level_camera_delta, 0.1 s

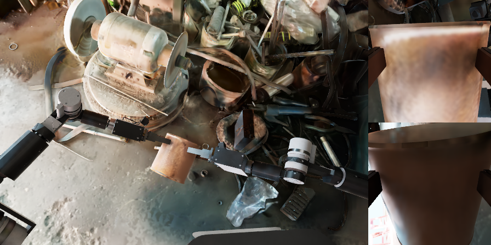R 76 764 203, -86 39 32, 42 91 1, 70. L -28 765 248, 93 32 -17, 24 -89 -40, 69. Camera 950, 5 93 38, 100 -5 0

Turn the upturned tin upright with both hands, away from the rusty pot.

R501506494490507506497 L503504492487496504497
